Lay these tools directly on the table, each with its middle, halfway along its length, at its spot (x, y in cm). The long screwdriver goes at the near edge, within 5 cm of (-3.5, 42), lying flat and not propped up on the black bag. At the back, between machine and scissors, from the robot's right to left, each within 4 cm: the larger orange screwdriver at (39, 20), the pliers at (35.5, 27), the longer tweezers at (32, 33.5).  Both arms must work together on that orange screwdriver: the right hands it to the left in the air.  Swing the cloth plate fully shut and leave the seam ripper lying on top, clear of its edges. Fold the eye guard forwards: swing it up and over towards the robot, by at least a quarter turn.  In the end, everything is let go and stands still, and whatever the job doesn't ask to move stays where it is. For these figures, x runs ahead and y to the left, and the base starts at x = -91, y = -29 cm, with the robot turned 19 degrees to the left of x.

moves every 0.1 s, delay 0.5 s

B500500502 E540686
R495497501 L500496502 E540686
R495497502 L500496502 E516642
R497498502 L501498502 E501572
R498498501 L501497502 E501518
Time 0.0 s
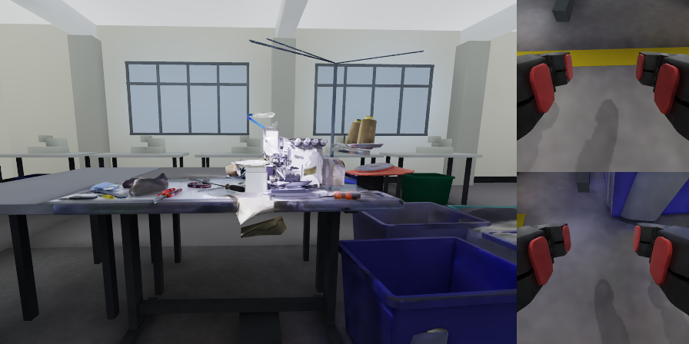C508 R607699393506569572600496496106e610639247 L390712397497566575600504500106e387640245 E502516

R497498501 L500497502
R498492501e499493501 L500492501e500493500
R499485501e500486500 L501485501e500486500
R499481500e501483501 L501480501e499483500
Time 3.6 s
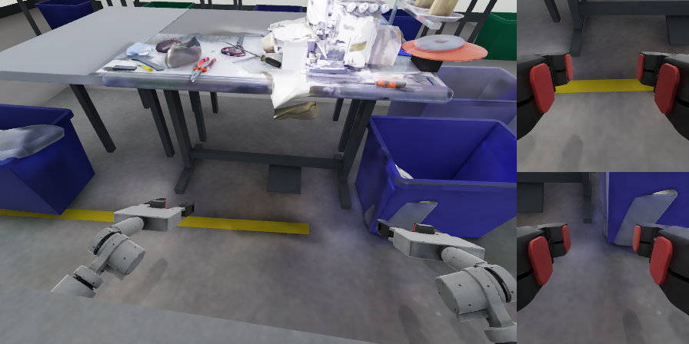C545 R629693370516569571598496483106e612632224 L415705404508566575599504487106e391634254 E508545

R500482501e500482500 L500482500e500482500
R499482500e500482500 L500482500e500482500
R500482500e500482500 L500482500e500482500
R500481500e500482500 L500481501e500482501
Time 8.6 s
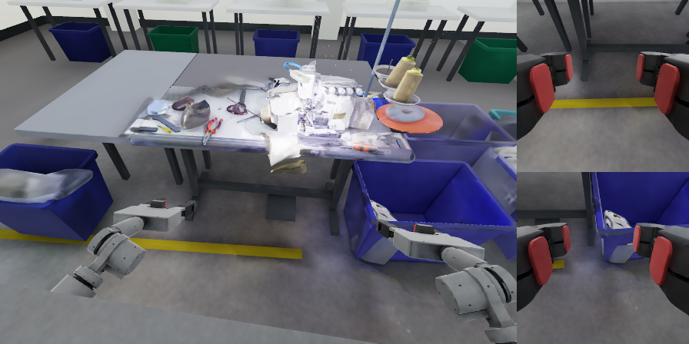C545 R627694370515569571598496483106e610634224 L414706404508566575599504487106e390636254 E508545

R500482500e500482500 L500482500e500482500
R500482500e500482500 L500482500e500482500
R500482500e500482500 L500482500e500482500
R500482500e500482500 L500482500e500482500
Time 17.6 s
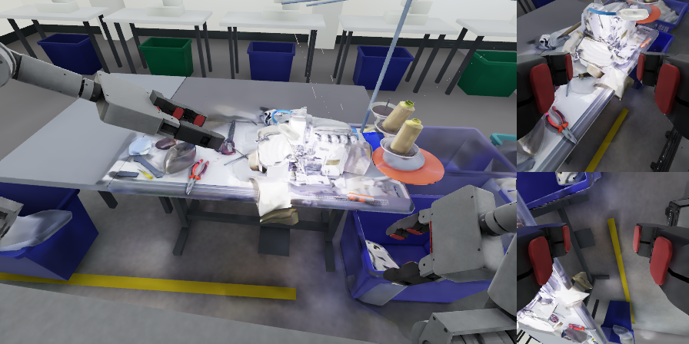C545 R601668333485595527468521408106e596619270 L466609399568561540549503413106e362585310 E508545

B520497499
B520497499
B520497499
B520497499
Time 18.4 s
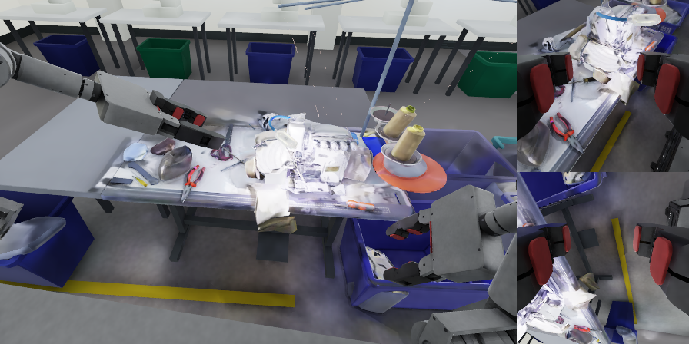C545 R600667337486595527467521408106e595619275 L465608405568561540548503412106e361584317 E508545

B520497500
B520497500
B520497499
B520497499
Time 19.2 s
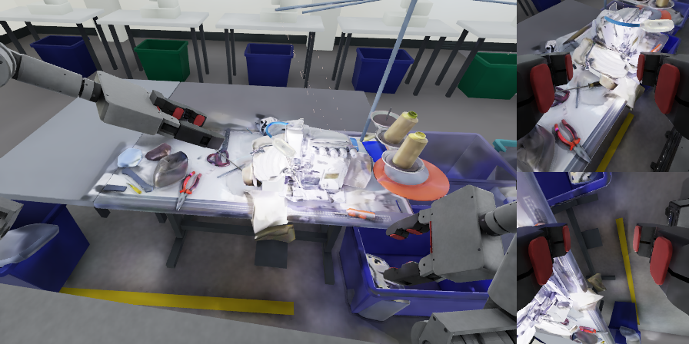C545 R600668338486595527468521408106e595619276 L466608406568561540548503413106e362585317 E508545

B521497499
B521498499
B520498499
B520497499
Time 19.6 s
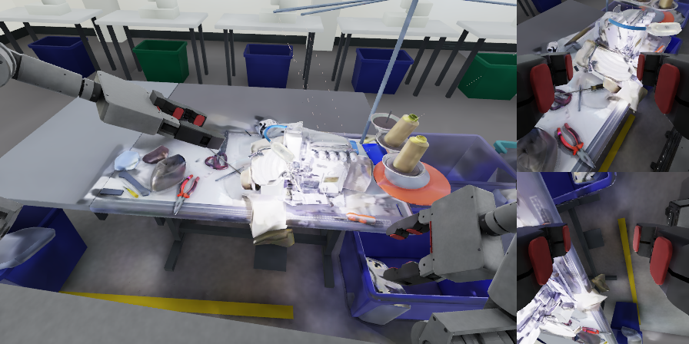C544 R600670333486595527467521408106e596621271 L466611401568561540548503412106e362587313 E508545

B520497500
B520497500
B520497499
B520497499
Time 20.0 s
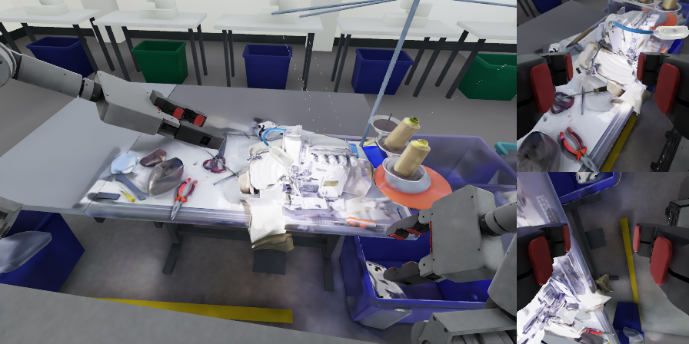C544 R598665336486595527467521408106e593616274 L464605405569561540548503412106e359581317 E508545

B520497499
B520497499
B520497499
B520497499
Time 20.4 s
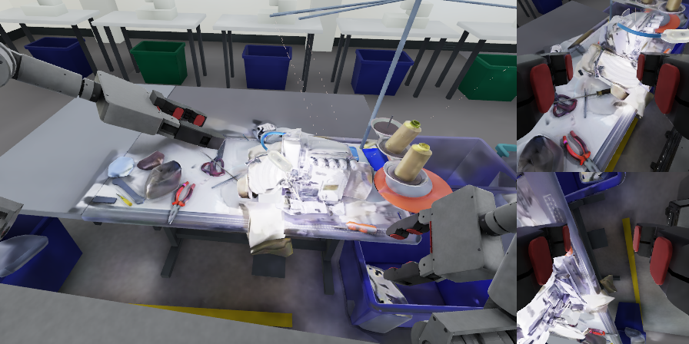C545 R597666333485595527468521408106e593618271 L462607399568561541549503413106e358583310 E508545

B520497499
B520497499
B520497499
B520497499
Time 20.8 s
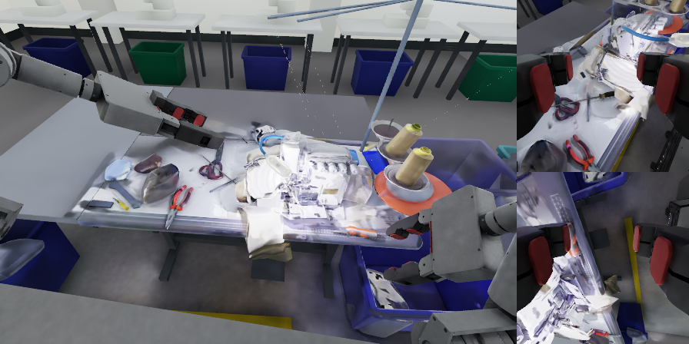C544 R597664334486595527466521408106e591616272 L463605403569561539547503412106e358581315 E508545

B520497499
B515498500
B510498500
B506498500
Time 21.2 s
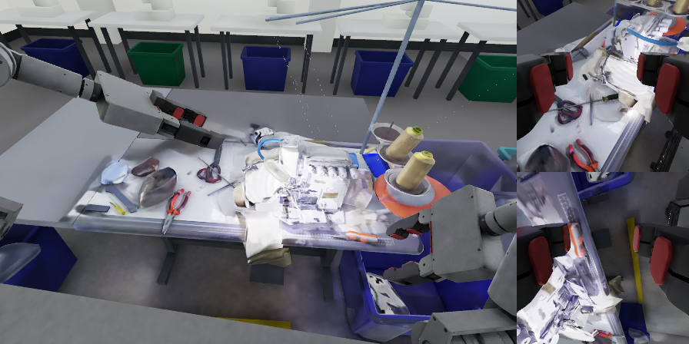C545 R598663335486595527468521408106e593614273 L463603403568561540549503413106e359580314 E508545

hold
hold
hold
hold
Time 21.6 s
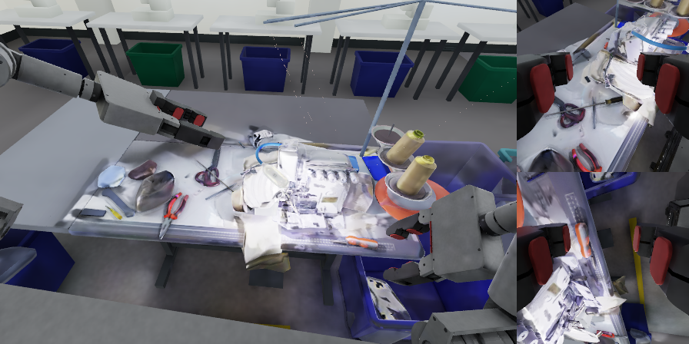C545 R599667338486595527468521408106e594619275 L465608406568561540548503412106e361584317 E508545

L511494502500501499500
L521489504500502497500
L538483505500504496500
L550479507499505495500
L560486504500503496500
L564496502
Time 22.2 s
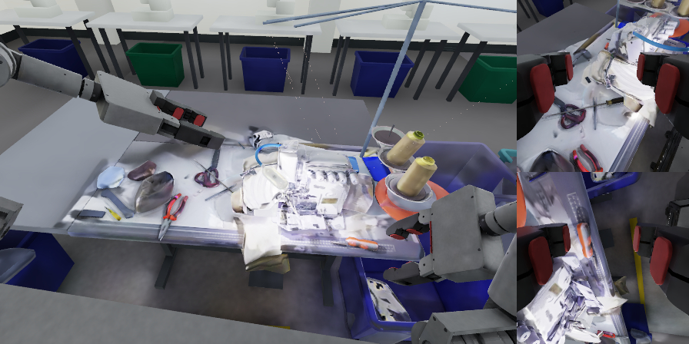C545 R599667337486595527468521408106e594619275 L466608405569561539548503412106e363583318 E508545

L566503500
L566504500
L566504500
L564505500
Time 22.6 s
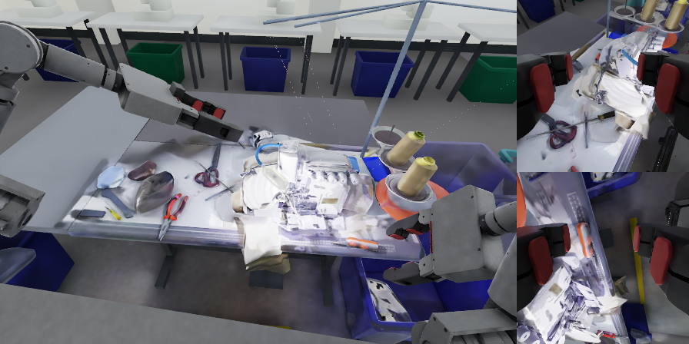C545 R599667337486595527467521408106e594619275 L485601408574557536543500410106e374582324 E508545

L555503500
L547502499
L533501500
L522500500e523498498
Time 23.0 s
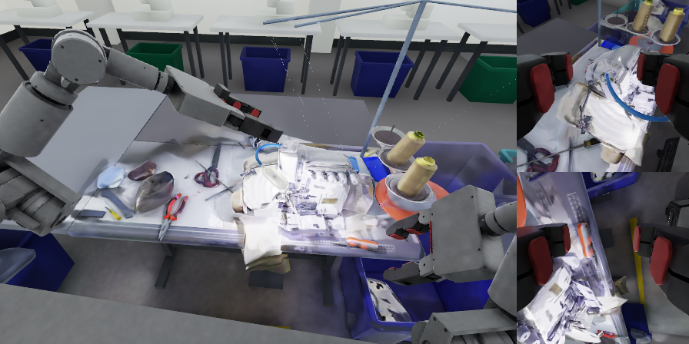C545 R599667337486595527467521408106e594619275 L513604407574557535543499410106e391581329 E508545

L511500500e514500498
L504500499
hold
hold
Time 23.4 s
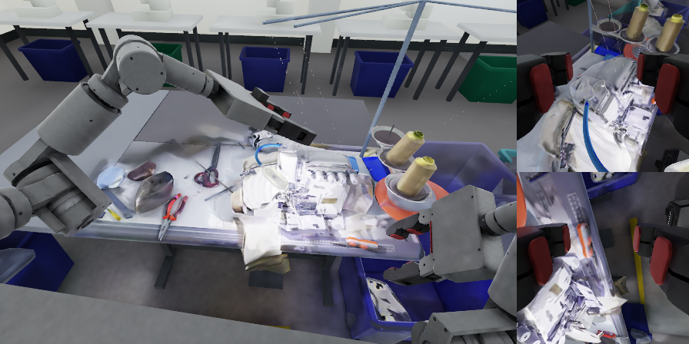C545 R599667337486595527467521408106e594619275 L533606406575557534542500409106e406580330 E508545

hold
hold
L502509499
L504520497500501500500
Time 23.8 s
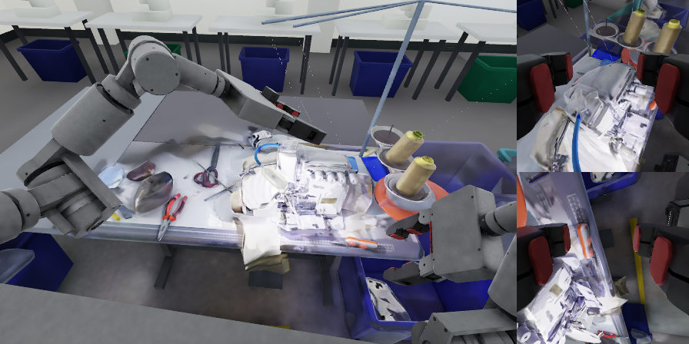C545 R599667337486595527467521408106e594619275 L536605407575556535543499410106e410580329 E508545

L505527495
L505529495
L503518489
L501506482
L499496479
L498491478
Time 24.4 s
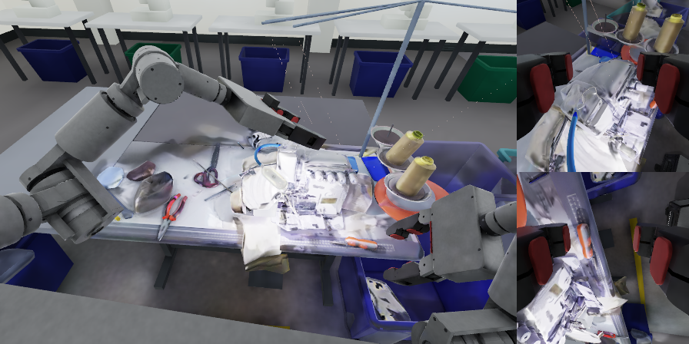C545 R599667337486595527467521408106e594619275 L537613405575557534542499409106e409584328 E508545

L497496477
L497502476
L497507475
L496511475
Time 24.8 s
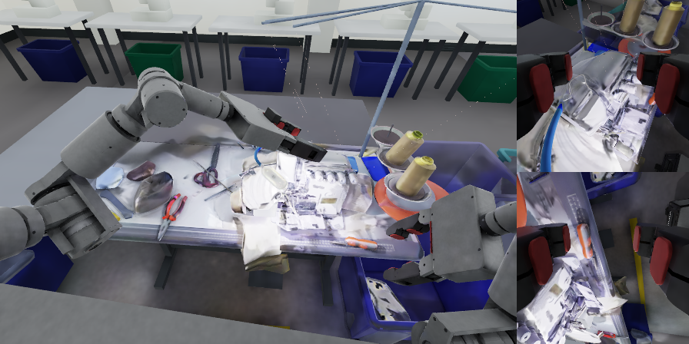C545 R599667337486595527467521408106e594619275 L538615400575556535542500409106e408590326 E508545

L497510478
L499506481
L505484481
L509467481
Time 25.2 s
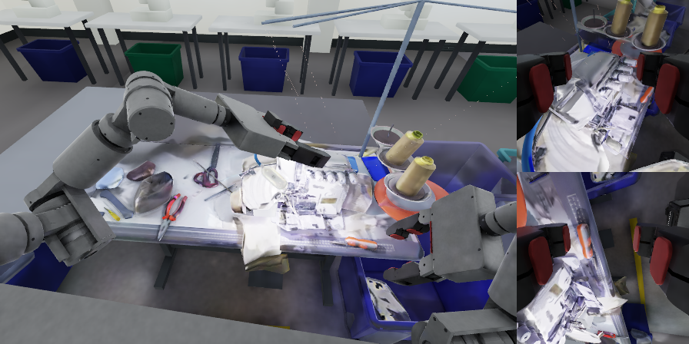C545 R599667337486595527467521408106e594619275 L538613389576555535541501409106e407594324 E508545

L502465487
L492469494
L468478509
L448486522
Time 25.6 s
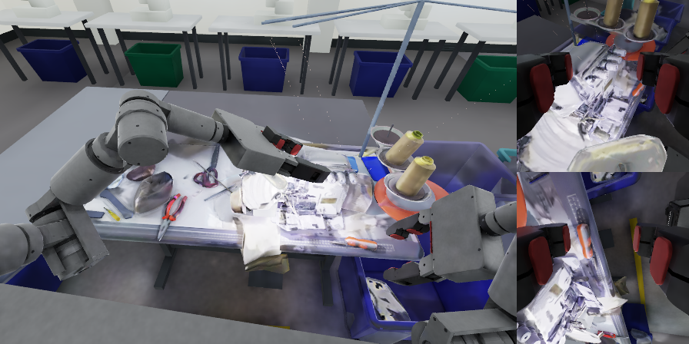C545 R599667337486595527468521408106e594619275 L536617380574558534542500409106e406597323 E508545

L440490527
L441491526
L449491521
L457492518
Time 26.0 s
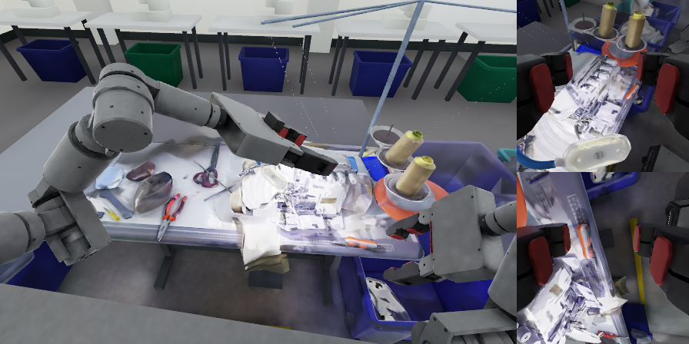C545 R599667337486595527467521408106e594619275 L533603377576556534541499409106e404591326 E508545

L471495512
L480497508
L490498504
L497499501
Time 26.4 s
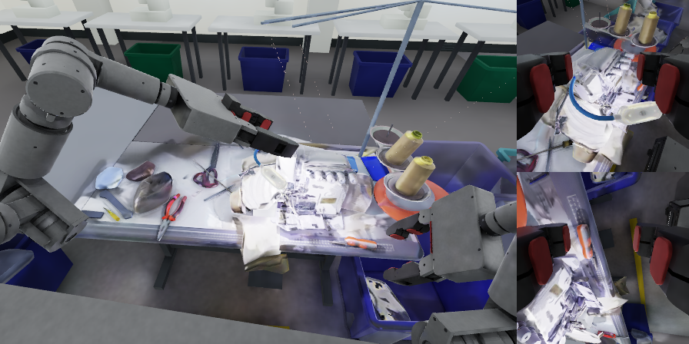C545 R599667337486595527467521408106e594619275 L509599390575556535543500410106e390588326 E508545

hold
hold
hold
L489504503500502501460
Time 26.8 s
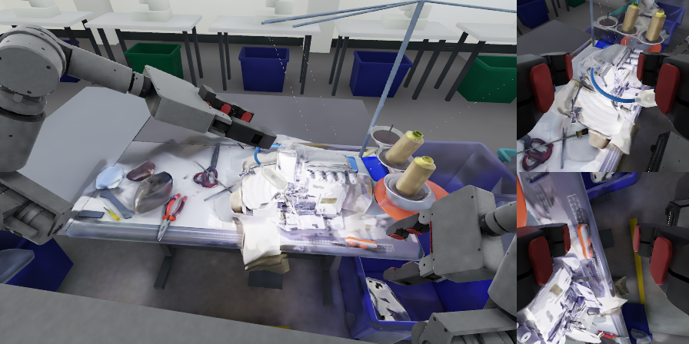C545 R599667337486595527467521408106e594619275 L500597393575557535542499409106e383587325 E508545

L479508506500503501460
L461515510500505500460
L448521513501507500460
L446527514501507500496
L450530513501508501473
L463539511500508501500
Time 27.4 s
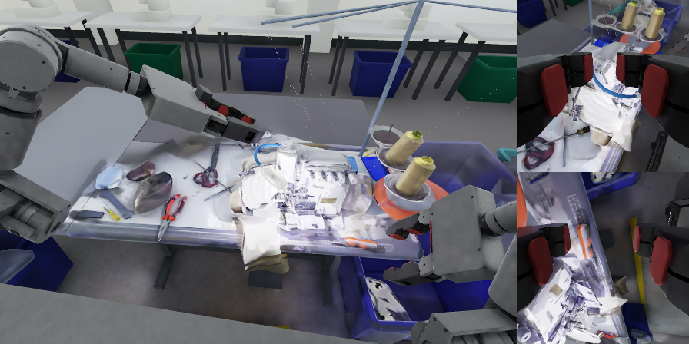C545 R599667337486595527467521408106e594619275 L495599395575557533540500408071e379587324 E508545

L474545510500507500500
L489553508500507499500
L499561506500506500499
L505563505500506500499
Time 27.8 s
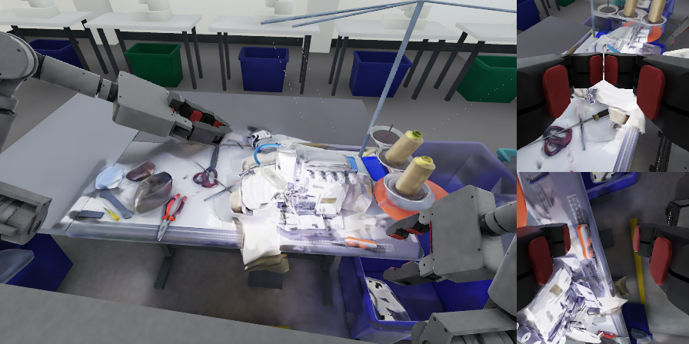C545 R599667337486595527468521408106e594619275 L473611400578557526530503405002e370588320 E508545

L506563506500506500499
L515552506500503500499
L523539507
L528529504500499499499
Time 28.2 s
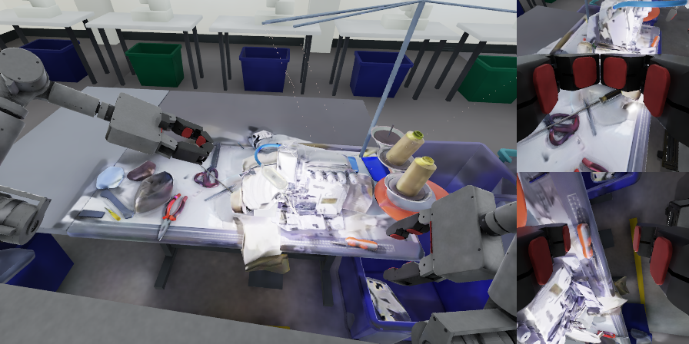C545 R599667337486595527468521408106e594619275 L466633404580558518520503402002e371589320 E508545

L529523501499498500499
L525512492500497500499
L519506484500497500499e499537477
L516504478499497500499e498535475
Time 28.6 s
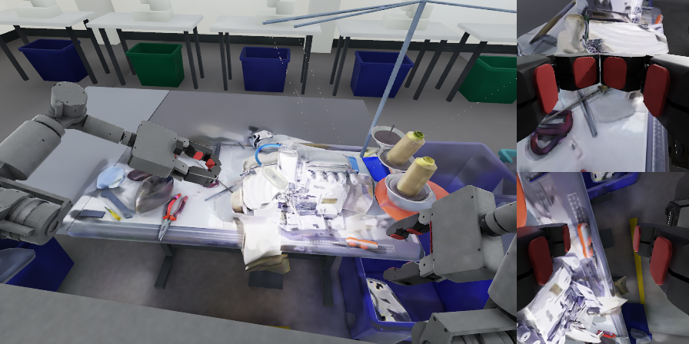C545 R599667337486595527467521408106e594619275 L473656406581558514515503401002e379592321 E508545

L515503478500496500499
L517502478500496500499
L519503478500497501499
L519502481500497501499
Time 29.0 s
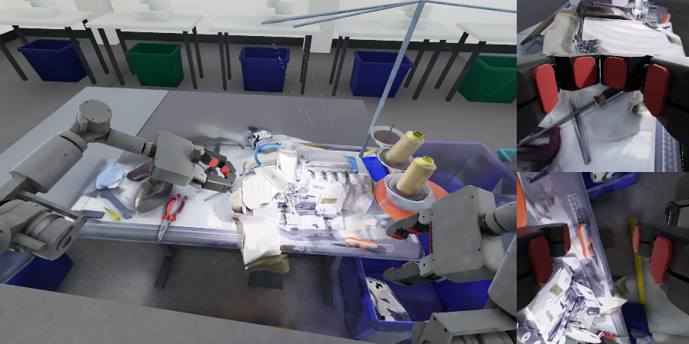C545 R599667337486595527467521408106e594619275 L484661404580557517518504402002e383601317 E508545

L519502483500497500499
L519502486500497500499
L519502487499497500499
L517501488500497500499
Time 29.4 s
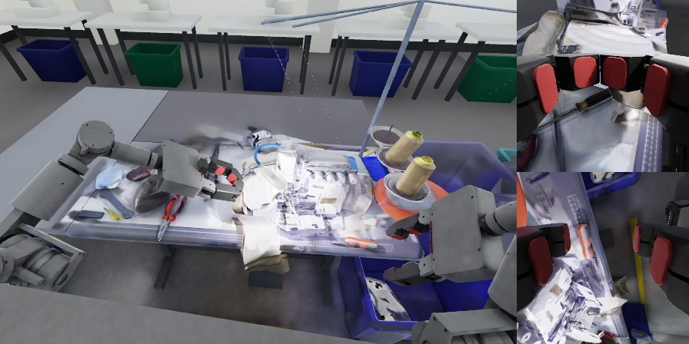C545 R599667337486595527468521408106e594619275 L490661395579557521524504403002e383612308 E508545

L515501490
L508502495
L502500499
hold
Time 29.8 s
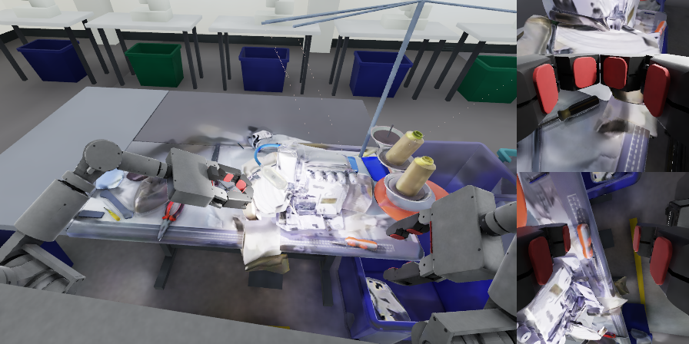C545 R599667337486595527468521408106e594619275 L499661389578557524528503404002e385618302 E508545

hold
hold
L501500500
L503500499500499500499
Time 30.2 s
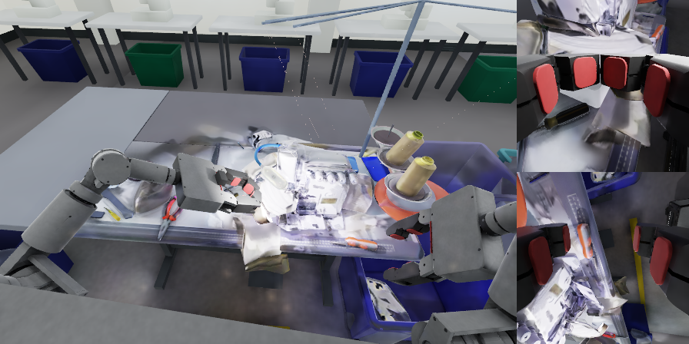C545 R599667337486595527467521408106e594619275 L503661386578557525529503404002e387621299 E508545

L503500499
L503501499
L504501499500499500499
L502500500
L502500499
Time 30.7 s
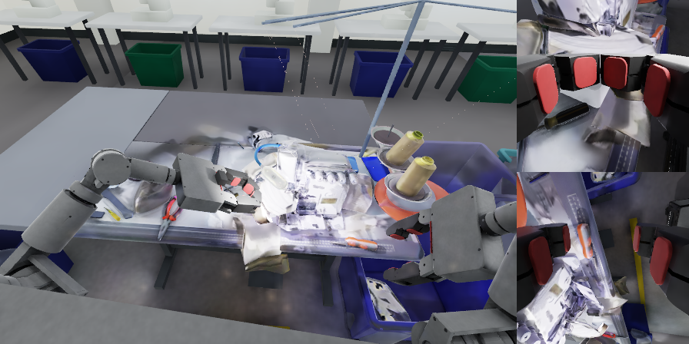C545 R599667337486595527467521408106e594619275 L503661386578557526530503405002e388621299 E508545

L503500499
L503500499
L503500499500499500500
L503500499
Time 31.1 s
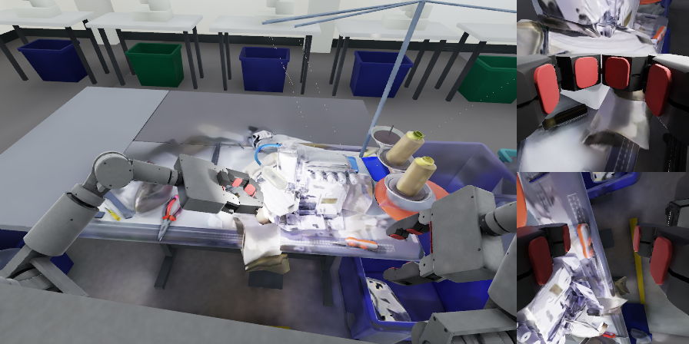C545 R599667337486595527467521408106e594619275 L505661386578557527531503405002e389622298 E508545

L500500500
L500500500
hold
hold
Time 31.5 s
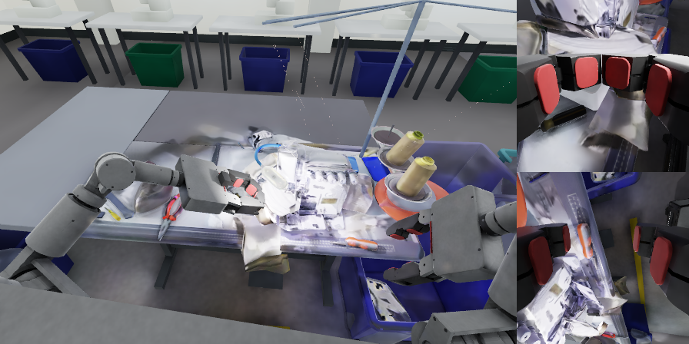C545 R599667337486595527468521408106e594619275 L505661386577557528532503405001e389622298 E508545

L489494496
L477488493
L484492495
L495498499
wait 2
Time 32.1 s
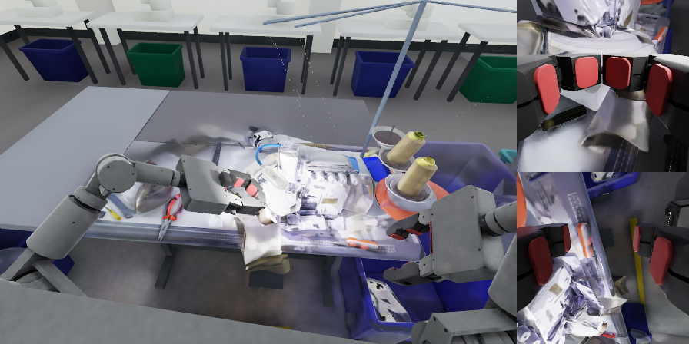C545 R599667337486595527467521408106e594619275 L505660385577557528531504405001e389623297 E508545

hold
hold
L490495498499501503540
L480490497498502507540
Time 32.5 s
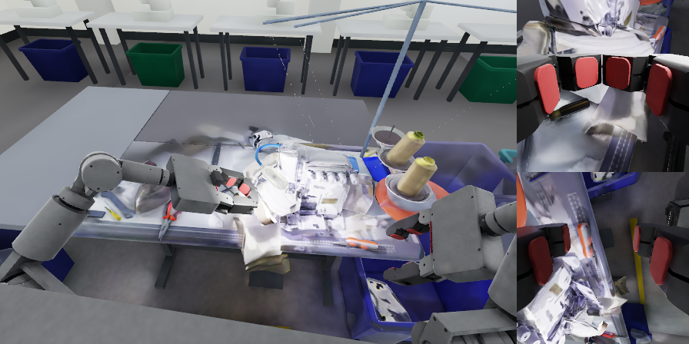C545 R599667337486595527467521408106e594619275 L500658384577557528532504405001e385622297 E508545

L464484497496502512540
L451481496495502515540
L441488500494498514540
L437497503494493512534
L434504503494491511530
L433507503494490511511
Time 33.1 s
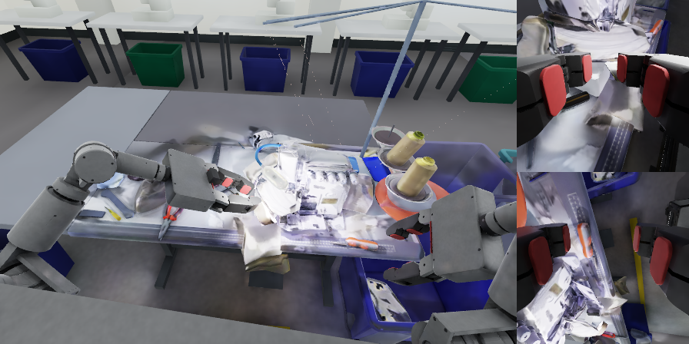C545 R599667337486595527467521408106e594619275 L492656382572565524529503404030e382617303 E508545

L433507504493489511500
L434507504493490511500
L433507504494490511500
L433507504494489510500
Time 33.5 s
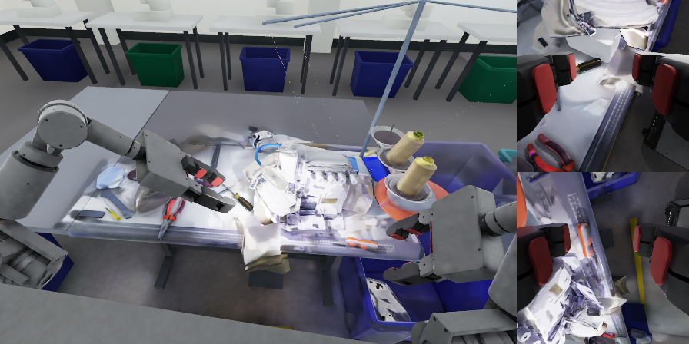C545 R599667337486595527467521408106e594619275 L467654382557579522536500407106e375605311 E508545

L433507504493489510500
L433507504493489511500
L434506505494490511500
L434507504494490511500
